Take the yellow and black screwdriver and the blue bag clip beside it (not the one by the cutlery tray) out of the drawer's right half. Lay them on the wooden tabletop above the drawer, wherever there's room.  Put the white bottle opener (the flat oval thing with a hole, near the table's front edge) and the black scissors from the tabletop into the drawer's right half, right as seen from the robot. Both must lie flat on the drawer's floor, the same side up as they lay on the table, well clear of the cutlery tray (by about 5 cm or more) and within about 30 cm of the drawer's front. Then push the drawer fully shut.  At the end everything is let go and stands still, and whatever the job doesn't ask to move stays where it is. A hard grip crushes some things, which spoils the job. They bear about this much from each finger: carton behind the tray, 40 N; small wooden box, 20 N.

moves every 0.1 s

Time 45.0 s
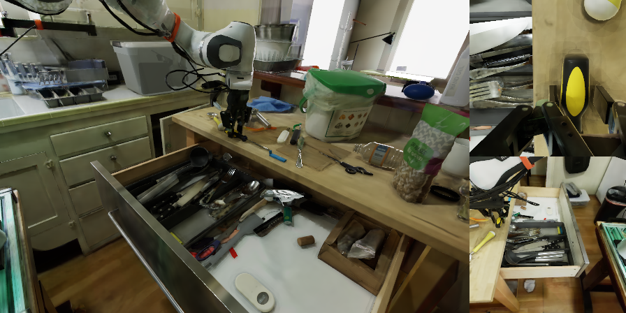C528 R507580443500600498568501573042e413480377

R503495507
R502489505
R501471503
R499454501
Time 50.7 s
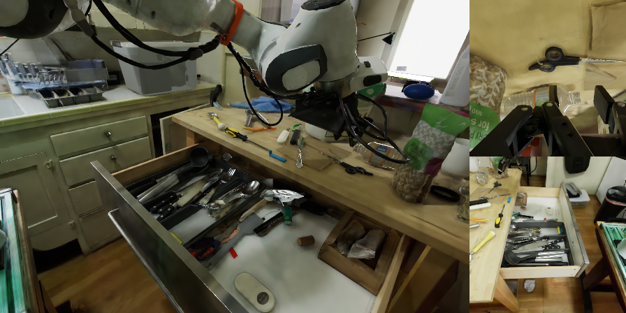C528 R581557389548581533443500582042e436489341

R528518498508488491500
R524517500507490491500
R520515502507491492500
R518513503506493492500
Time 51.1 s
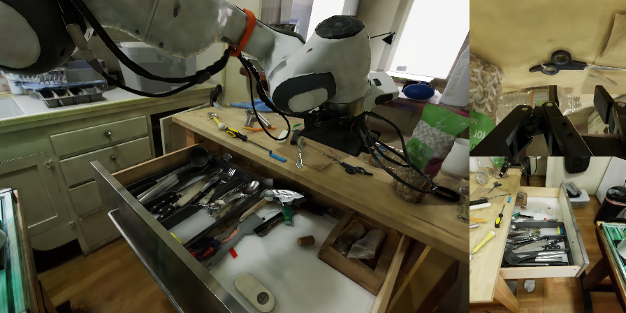C528 R584563387547578542434500575042e440495337

R516511502506494493500
R515507502505497494500
R514507501505497495500
R512507501505498495500
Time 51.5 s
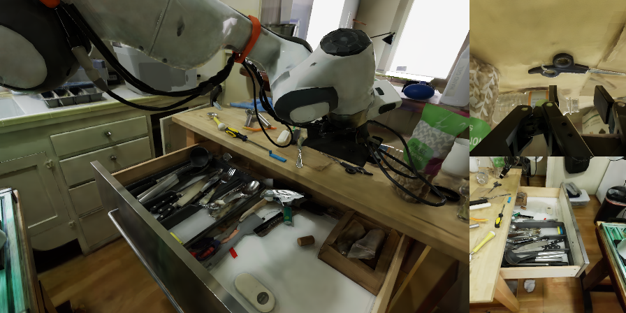C528 R585565388547575546430500571042e441499335

R511509502505497495500
R510508501505498496500
R511506500504499496500
R510503500504501496500
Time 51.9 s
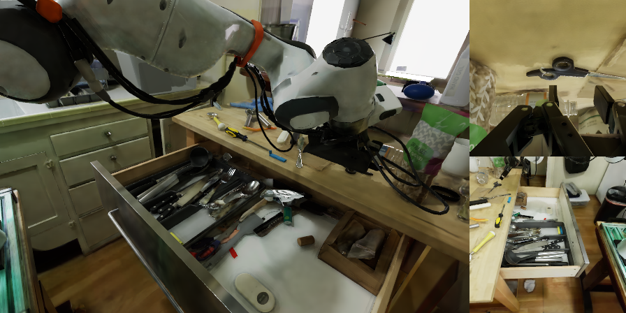C528 R586567388546574549427500569042e442501334

R510501501503501497500
R509500501503501497500
R509500501503501497500
R508502501503501497500
